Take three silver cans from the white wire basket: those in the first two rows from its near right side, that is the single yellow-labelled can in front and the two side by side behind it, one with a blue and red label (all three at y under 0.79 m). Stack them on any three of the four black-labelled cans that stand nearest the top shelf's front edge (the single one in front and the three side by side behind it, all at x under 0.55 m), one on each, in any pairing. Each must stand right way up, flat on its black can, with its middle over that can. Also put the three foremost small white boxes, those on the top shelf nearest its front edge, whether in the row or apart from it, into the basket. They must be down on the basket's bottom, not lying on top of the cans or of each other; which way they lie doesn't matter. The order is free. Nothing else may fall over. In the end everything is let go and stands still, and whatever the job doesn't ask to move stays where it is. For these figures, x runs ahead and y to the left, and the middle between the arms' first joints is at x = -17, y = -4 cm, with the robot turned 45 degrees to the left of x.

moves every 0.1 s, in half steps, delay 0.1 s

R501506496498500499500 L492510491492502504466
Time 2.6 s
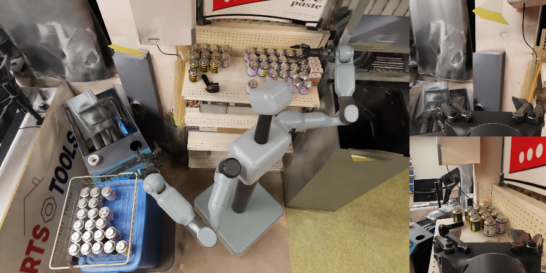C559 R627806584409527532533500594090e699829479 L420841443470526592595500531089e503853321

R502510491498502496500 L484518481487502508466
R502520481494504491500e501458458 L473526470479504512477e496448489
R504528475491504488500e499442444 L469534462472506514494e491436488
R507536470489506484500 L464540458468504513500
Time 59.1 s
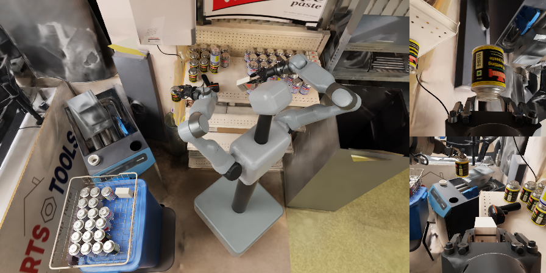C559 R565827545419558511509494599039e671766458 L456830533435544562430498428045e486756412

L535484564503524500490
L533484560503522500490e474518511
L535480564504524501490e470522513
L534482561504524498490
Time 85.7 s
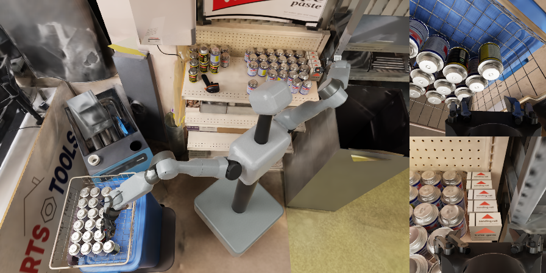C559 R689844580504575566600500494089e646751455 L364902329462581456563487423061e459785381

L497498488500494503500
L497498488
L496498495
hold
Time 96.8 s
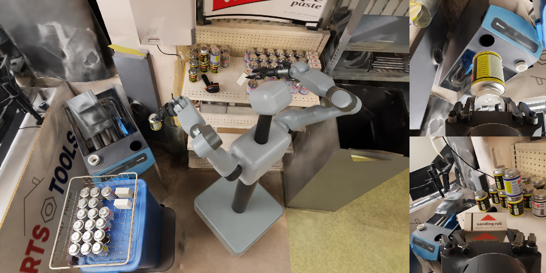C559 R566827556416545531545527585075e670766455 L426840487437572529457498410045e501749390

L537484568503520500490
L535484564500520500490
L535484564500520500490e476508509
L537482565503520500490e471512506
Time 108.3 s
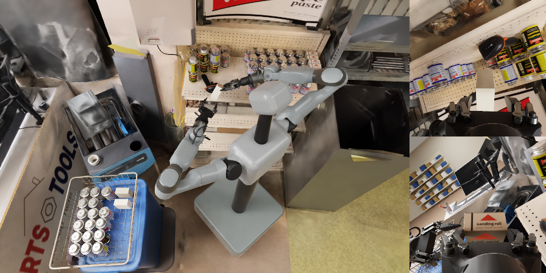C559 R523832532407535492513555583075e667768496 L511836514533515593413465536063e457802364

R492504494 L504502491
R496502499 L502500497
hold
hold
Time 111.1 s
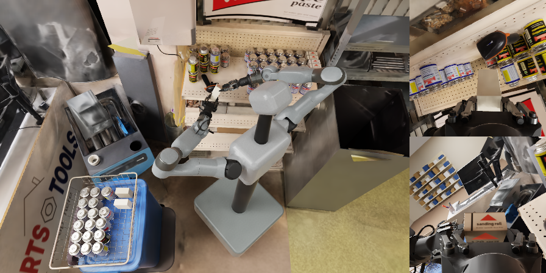C559 R522833531407534490512556582075e667770500 L516838527532513594413465535039e454792386

hold
hold
hold
hold
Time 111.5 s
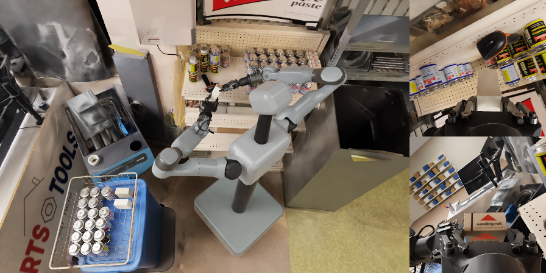C559 R522833531407534490512556582075e667770500 L516838527532513594413465535039e454792386

R500500500500500500516
R500500500500500500516
R500500500500500500513
R501502498498500499505 L496498502
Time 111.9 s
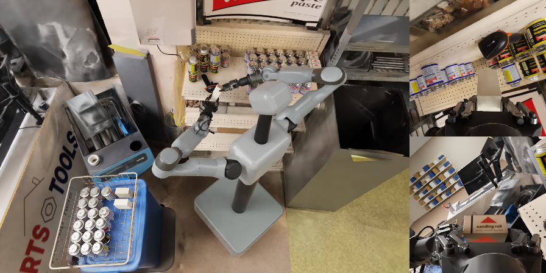C559 R522833532407534490511556582087e667770500 L517838527533513594413465535039e454792386

L496498502
L496498502
hold
R514494501
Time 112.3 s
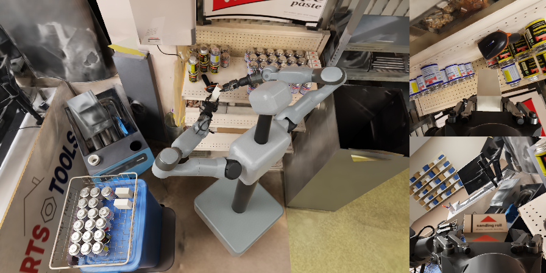C559 R522833531407534490512556582089e668770499 L517838527532513594413465535039e454792386

R529490504
R550480510 L480506497
R565474513 L460512493
R566470515 L450516493499496502490
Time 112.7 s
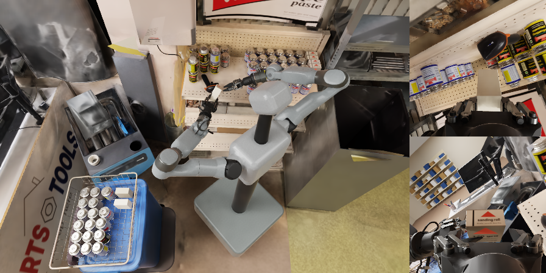C559 R531830531407535488511557581089e672771493 L513839526533513594413465535039e454793383

R556474515e532516444 L444514485493490502490
R550478513 L436514475488486503490
R547478510 L436508472488484503490
R530486510 L440508470488482503490
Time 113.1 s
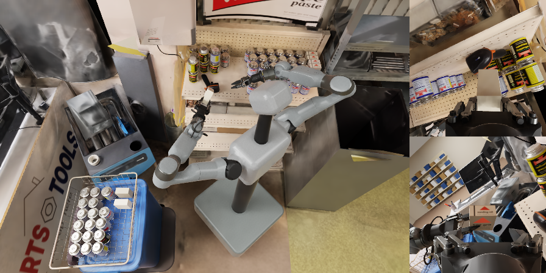C559 R541826533407535488511557581089e676773484 L500842522523521595411465530039e456797373

R512494507e493488480 L440508467485482504490
R506498502e486482485 L444508468485482504490
R505504504 L443506470486482505490
R502504504 L441508468485482504490
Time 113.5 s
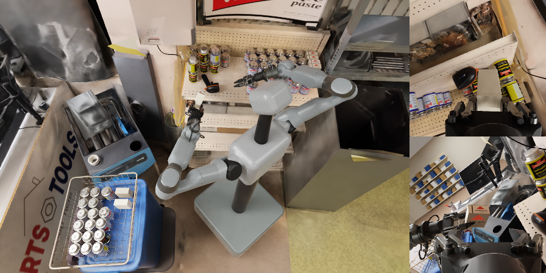C559 R543825533407534489511556582089e676772480 L487845516509533594409465521039e459800362

L441506468486482502490
Re488486493 L441506468485480504490
Re484484491 L438508466485480504490
R502504501 L440504470486482505490
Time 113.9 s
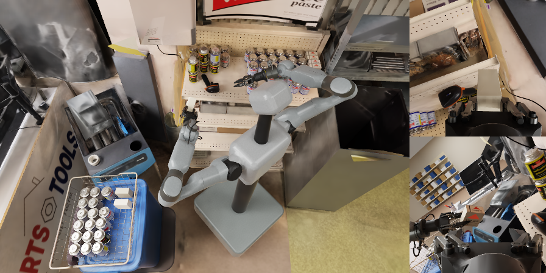C559 R543825534407534489511556582089e675771480 L476847510497543590407465513039e462803356

L440506470485480504490
L437506468485480504490
L440506467486482505490
L440506467488480503490
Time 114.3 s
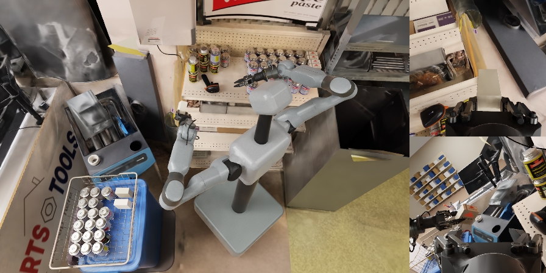C559 R543825534407535490512556582089e674770479 L464849503483553583407463505039e464803352

Re486486492 L439508464486478502490e522456497
Re486486492 L441508466486480502490e528440499
R502504501 L439510462486480505490
L440514457486478502490
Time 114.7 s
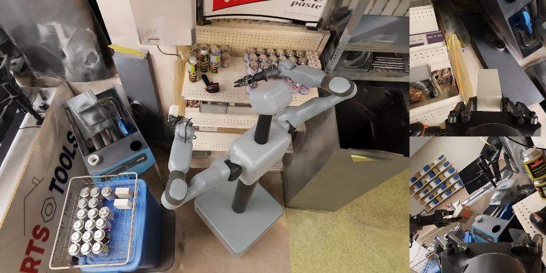C559 R543825534407535490512557582089e673768479 L451850496470561574408461495039e468796351

L446512459487480500490e529450502
L446512459490480500490e536438502
L443514452490478500490
L445516454488480499490
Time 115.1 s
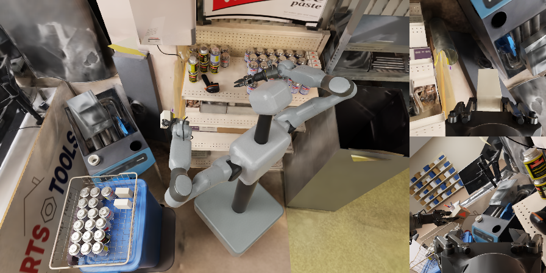C559 R543825534407535489512557582089e673768479 L440853487460567563410460484039e473788352

Re489490494 L448514453491480498490e534450508
Re489490494 L447516450492478497490e542438511
L448516449491480498490
L450518450494480498490
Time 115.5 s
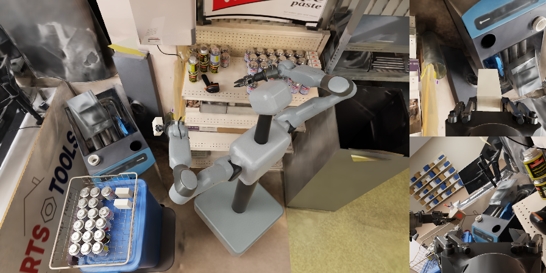C559 R543825534407535489512556582089e671767478 L430857477453571552412460474039e479779353

L452518447495478496490e532454517
L455518446494480495490e540440527
L453516442492480497490
L455522444496478495490
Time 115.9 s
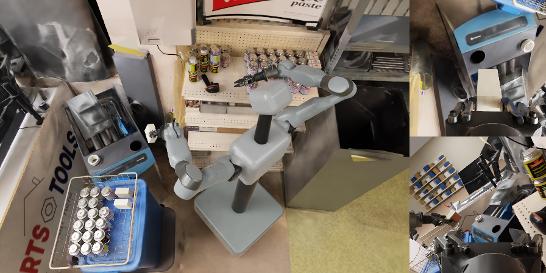C559 R543825534407535489512557582089e671767478 L421860467448575541415461463039e484772356

L458520446498478496490e523466522
L459520444499480494490e528458529
L458522439496480495490
L460524440498480493490
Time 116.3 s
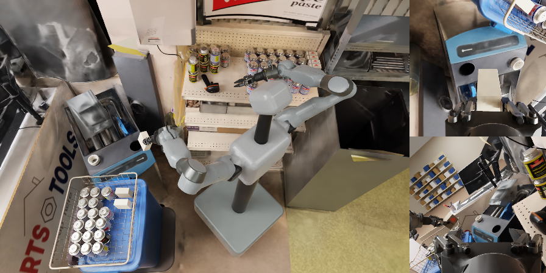C559 R543825534407535489512557582089e671766478 L411865454445577531421464450039e488767359

Re494492495 L462522441499480494490
Re492492494 L463524440500478493490e510484517
L466522442500480493490e510478523
L464522438499480494490
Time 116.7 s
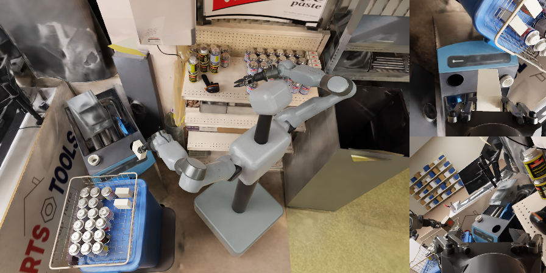C559 R543825534407535489512557582089e670766478 L405869444445580524427468440039e488766360

L465524436502480494490
L467524440503480492490
L468524439503480492490e499498504
L468524436503480492490e500496507
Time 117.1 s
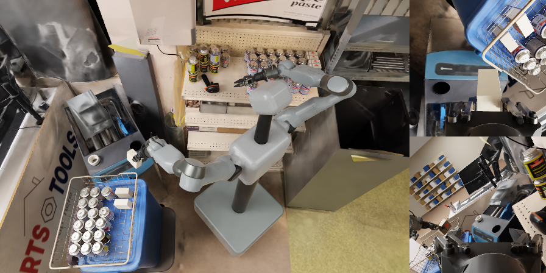C559 R543825534407535489512557582089e670766478 L398874431446582517435473429039e488766360

L469524437503480492490
L470524440505480494490
L471526436506480492490
L471524438505482494490e493504502
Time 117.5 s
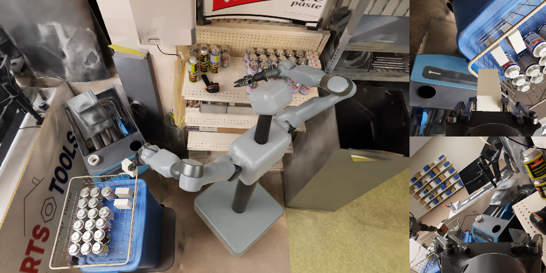C559 R543825534407535489512557582089e670765478 L393878420448585513444477421039e487766360

L471524438505480494490e491502508
L471528436503480492490
L469528437503480492490
L474530438503480492490
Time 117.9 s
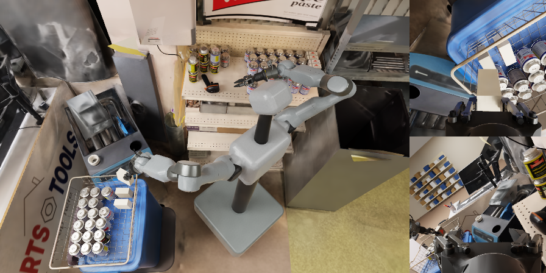C559 R543825534407535489512557582089e670765478 L387883408451587509454483413039e485768360

L472530437505480494490
L474530438506482492490
L474532438504482491490e479510512
L472532437503480492490e475510516
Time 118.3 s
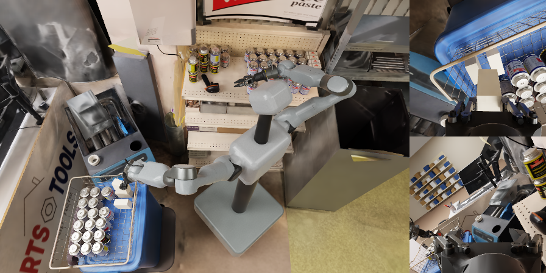C559 R543825534407535489512557582089e670765478 L382889396455589506465489407039e481772359

L472532437502482494490
L474536441505482494490
L477540440505480494490
L478538443502482494490e472522511
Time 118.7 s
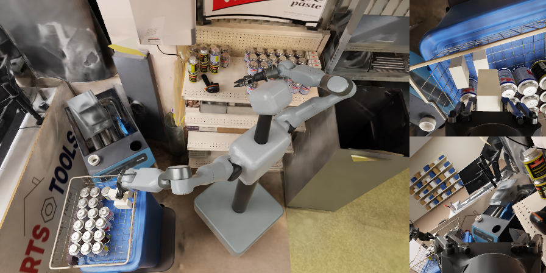C559 R543825534407535489512557582089e670765478 L377896385459591503478493403039e477776360

L479544444502484494490e469522514
L481550446502484494490
L484552448502486494490
L490558463502490497490
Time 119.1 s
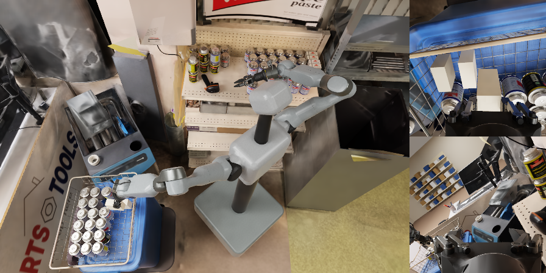C559 R543825534407535489512557582089e670765478 L373905375463593501489496401039e471781361

L498566476501494498490
L506568482500496497490e474532505
L506564489e477530508
L506560495
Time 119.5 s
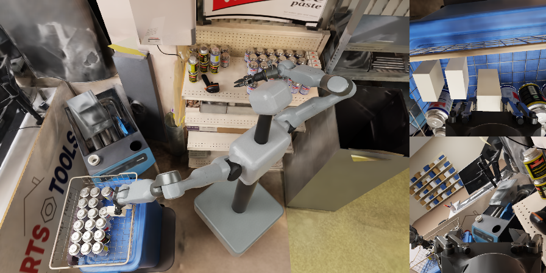C559 R543825534407535489512557582089e670765478 L372918370464593500493497400039e466789360

L510542497
L504530498
L501530498
L508536496
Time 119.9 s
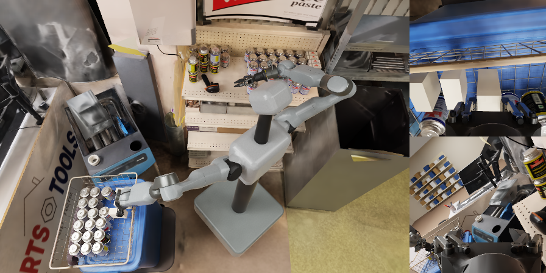C559 R543825534407535489512557582089e670765478 L373926370464593500493497400039e463794359

L507530498
L503522500
L501518498
L501516498
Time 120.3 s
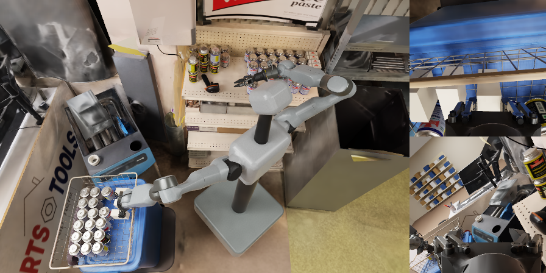C559 R543825534407535489512557582089e670765478 L374931370464593500494497400039e462798358

L502516497
L504516498
L501512498
L501510498
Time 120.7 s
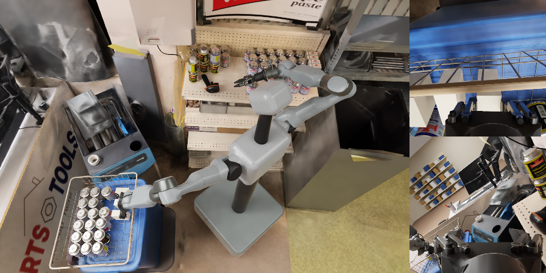C559 R543825534407535489512557582089e670765478 L374934369464593500494497400039e462800357

L501510498
L501508498500500500517
L501504498500500500517
L500502497500500500515
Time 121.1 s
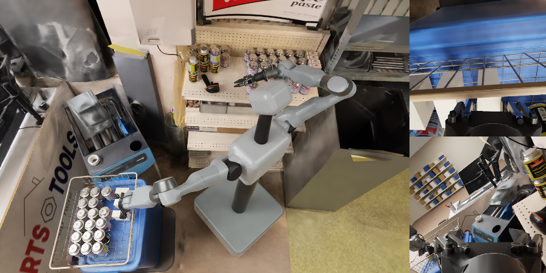C559 R543825534407535489512557582089e670765478 L375935369464593500494497400045e461801357

L501502498500500500505
hold
L503504500
L503504500
hold
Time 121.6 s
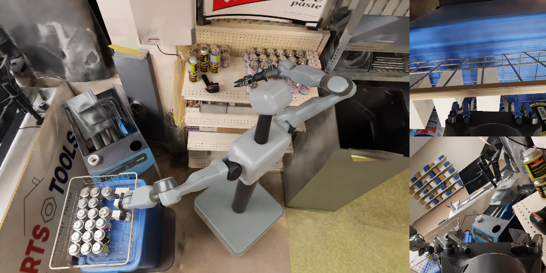C559 R543825534407535489512557582089e670765478 L374935369464593500494497400055e462801357

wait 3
L500486500
L497472500
L489438504
L486418505
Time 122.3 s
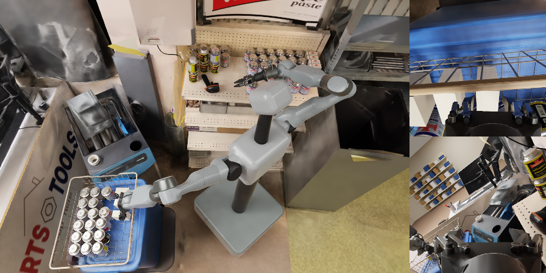C559 R543825534407535489512557582089e670765478 L374932369465594500494497400055e462797358

L482400504
L485398504
L486412502
L488428503e516454529
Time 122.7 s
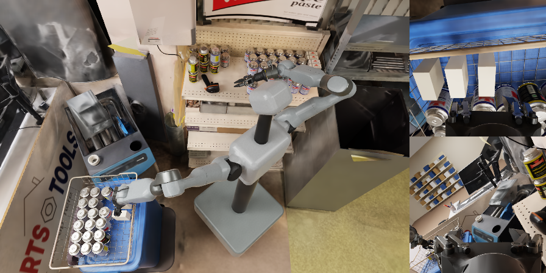C559 R543825534407535489512557582089e670765478 L372913370465593500493497400055e467786362

L493452500e507466530
L492464497
L500486497
L497492500
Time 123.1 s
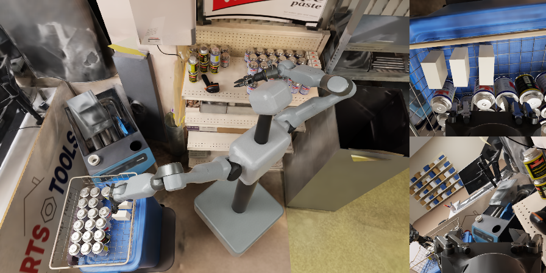C559 R543825534407535489512557582089e670765478 L371904370464593500493497400055e469780366

L499496502
L499496502
L497496500
hold
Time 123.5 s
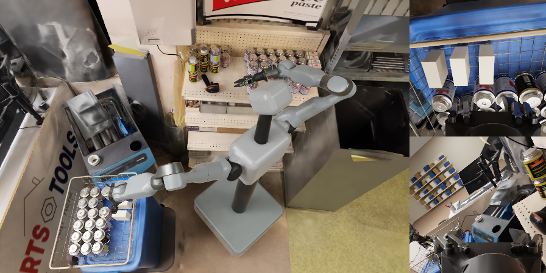C559 R543825534407535489512557582089e670765478 L370904370464593500494497400055e469780366

hold
hold
hold
hold
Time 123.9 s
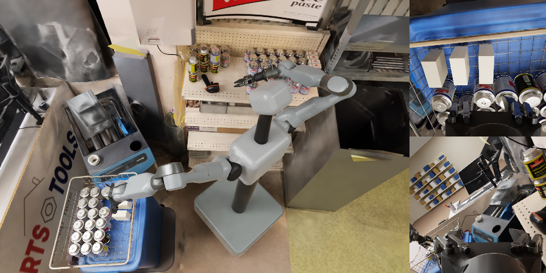C559 R543825534407535489512557582089e670765478 L370904370464593500494497400055e469780366

hold
hold
hold
hold
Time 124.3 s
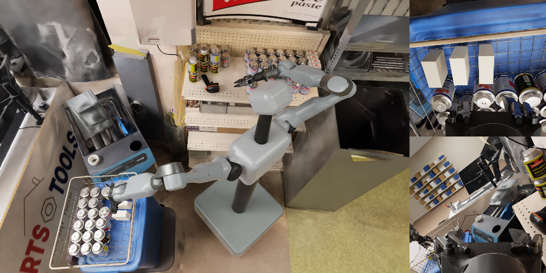C559 R543825534407535489512557582089e670765478 L370904370464593500494497400055e469780366

hold
hold
hold
hold
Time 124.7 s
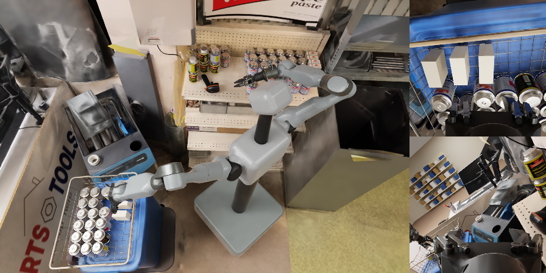C559 R543825534407535489512557582089e670765478 L370904370464593500494497400055e469780366

done
